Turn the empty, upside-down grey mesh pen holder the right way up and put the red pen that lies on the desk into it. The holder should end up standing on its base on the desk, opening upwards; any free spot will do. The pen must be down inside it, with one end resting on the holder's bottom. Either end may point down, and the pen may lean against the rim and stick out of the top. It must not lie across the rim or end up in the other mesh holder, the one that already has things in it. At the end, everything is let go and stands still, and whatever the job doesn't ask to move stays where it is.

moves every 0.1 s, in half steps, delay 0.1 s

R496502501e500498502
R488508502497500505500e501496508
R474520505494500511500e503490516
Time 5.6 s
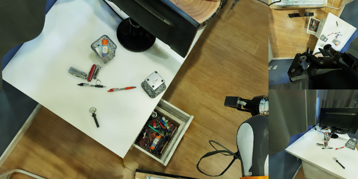C576 R580723289484597520405479525088e563666159

R455532508489500520500e505482530
R435542512485502529500e506474542
R417550515481502538500e508468555
R404556518477502543500e510464567
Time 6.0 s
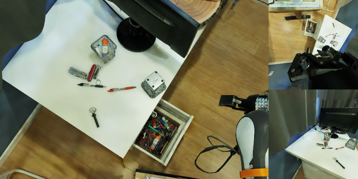C576 R574727290475595517408471527088e564664163

R391560518475504549500e513460579
R381560518471506554500e514460589
R375558519468508559500e514460599
R372556522465512563500e516462611
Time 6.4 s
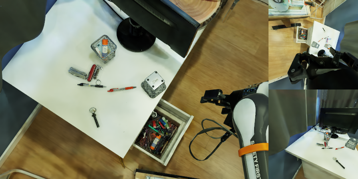C576 R559736293453588507419453535088e565659173

R371552526463514566500e516466621
R374548533462518568500e518470629
R377544539460524570500e517476635
R385542548460528570500e518484641
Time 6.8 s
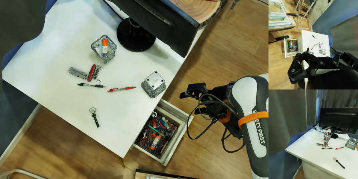C576 R540744297427568499441438552088e567654188

R394542554460532568500e518492643
R406544562459538566500e517500645
R419548570459542564500e517510647
R435554575459546563500e515518646
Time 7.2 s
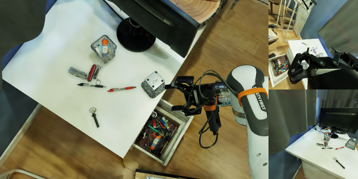C576 R525751305409540504475436572088e569653207

R451562578458548561500e515528646
R468572581460552556500e514536642
R484584580460554550500e511544638
R498592576462556546500e510550630
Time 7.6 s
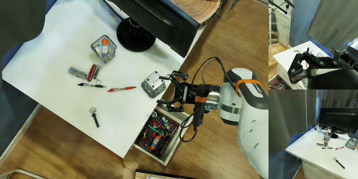C576 R518761316404516523513451586088e571656227

R511600569464556539500e510554620
R519606560466556535500e508558612
R527610550469554530500e507560602
R536612540470552526500e505562595
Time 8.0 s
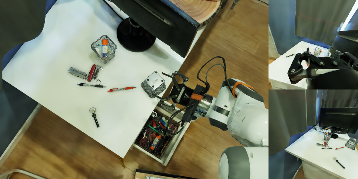C576 R520777326413506549546474585088e573663244

R540610531473550519500e503560585
R540604521474546515500e501558573
R539594513478540512500e501552561
R534580506483534509500e499546551
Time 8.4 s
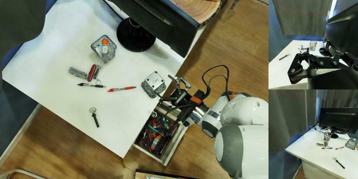C576 R526794330427509568567491573088e573672256

R529566503487528508500e499540541
R522550500491524506500e498532531
R514530499495516505500e498520521
R506512501498510502500e496510511
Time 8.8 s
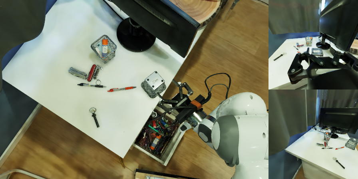C576 R531805330437513576577499564088e574677262

R500498502502506502500
R499492504
R497490505
R496490503
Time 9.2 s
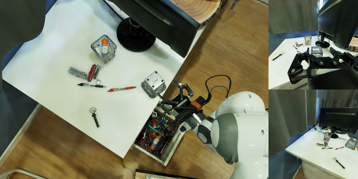C576 R532807330439514578579500562088e574679263

R496492501
R496496499
hold
hold
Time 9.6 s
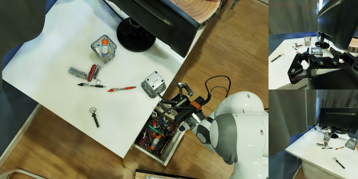C576 R531806331439512579579500561088e573679263

hold
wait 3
R481508520505498505500
R461516540512498510500
R452524549514496512500
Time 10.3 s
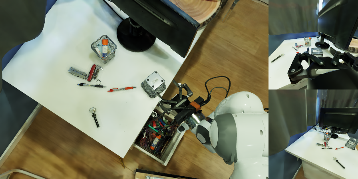C576 R531805331439510579579500561088e573680264

R450548550512496512500
R456566547510496510500
R470576538507498507500
R481578530505500503500
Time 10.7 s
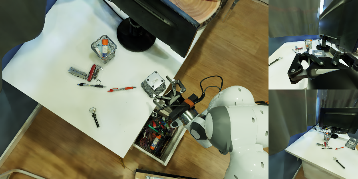C576 R524809336438502578578500562088e572688271

R488566523
R491556518
R493544516
R493538516
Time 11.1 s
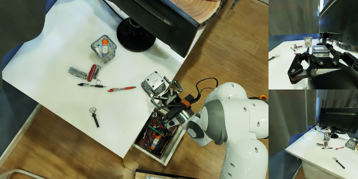C576 R523818338438501579579500562088e572698276

R492532514
R492530512
R494526511
R494526509
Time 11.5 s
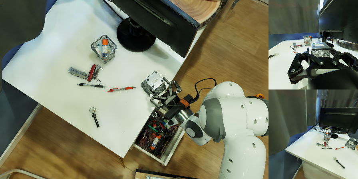C576 R522822339438501579579500562088e572702278

R496526509
R495522507
R497516507
R497512507
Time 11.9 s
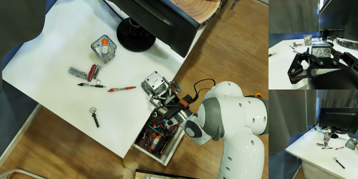C576 R522824339438501579579500562088e572704279

R497508507
R497506507
R497506505
R497506505
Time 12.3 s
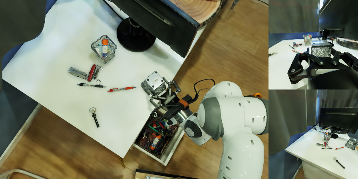C576 R522824340438500579579500562088e572705280

R498506502
R498504502
R500502500
hold
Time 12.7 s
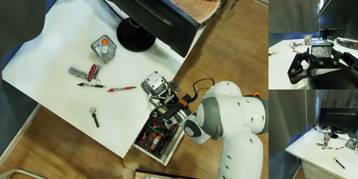C576 R521825340438500579579500562088e572705280

hold
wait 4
R500498498500498502460
R500498498500498502460
R500498500500498502460
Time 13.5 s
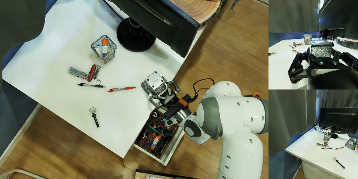C576 R522825340438500579579499562078e572706280

R500498498498498502460
R500498498498498502460
R500500498500498500460
hold
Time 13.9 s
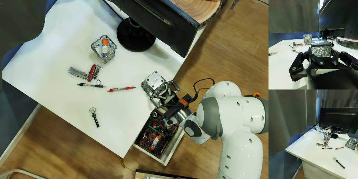C576 R522825340438500578578500562078e572706280

hold
hold
hold
R487468486495498505490
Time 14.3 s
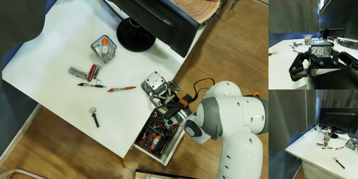C576 R522825340437500578578500563078e572705280

R476436472491494508490
R462426448486490513490
R451424432482486513490
R447434420478484514490
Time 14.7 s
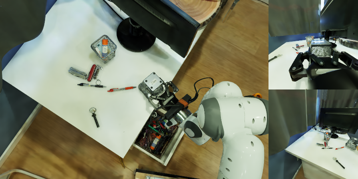C576 R518820337435499576576506565078e571702278

R446450414476484515490
R445462412476482515490
R445468412476482515490
R446476414476482515490
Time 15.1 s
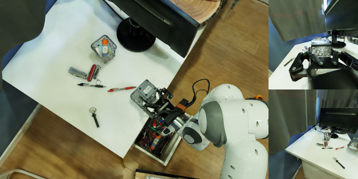C576 R510814325428499570568520570078e570695275

R444478415474482515490
R442480417476482515490
R442482415476482515490
R442484415477482517490
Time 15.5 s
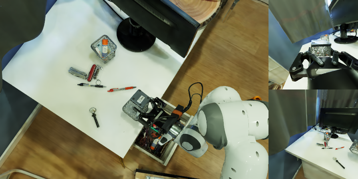C576 R501812313422500563559535573078e569694274

R442484417477482517490
R459486442446486538490
R478488467413492559490
R492492489387498574490
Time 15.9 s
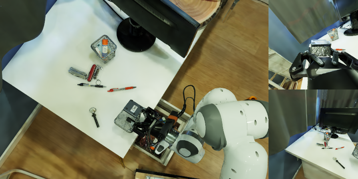C576 R493811302417499556546556569078e568693274

R502496500374500580490
R507496503371502583490
R506498501369502585490
R504498501367502585490
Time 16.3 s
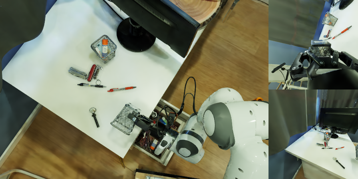C576 R493810301416499555512597519078e574694274

R502500500367500585490
R500500502367500585490
R498498502368500587490
R499498504368500587490
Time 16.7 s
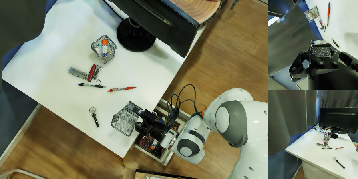C576 R493811300417500555469583454078e582695274

R497498507368500587490
R498526509400500565490
R498548509435500543490
R495562507462500525490
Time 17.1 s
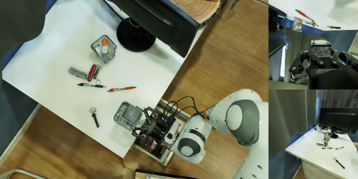C576 R494812300417500555447524419078e589699274

R493552507480500514490
R495548507487500508490e535566514
R495542507491500506490e534558510
R498536509493500505490
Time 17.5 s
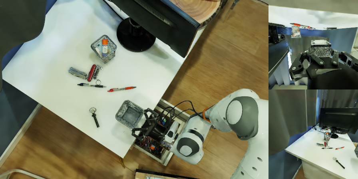C576 R493819300416500555445508417078e592707277

R500530512493502505490
R500526510494502503490
R500524510496500503490
R499522508496500501490e532534496
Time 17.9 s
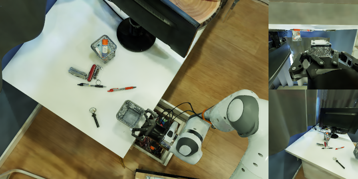C576 R493824300417500556444502417078e595714278

R499520508496498501490e536534495
R500516510
R500508510
R496502511
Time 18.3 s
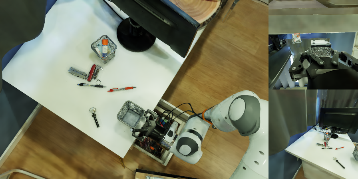C576 R494827300416501555445499416078e597717278

R494498509
R494494509
R494494509
R494494509
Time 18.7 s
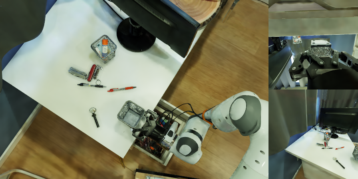C576 R493828300417501555445499417078e598719278

R496494509
R499496504
hold
hold
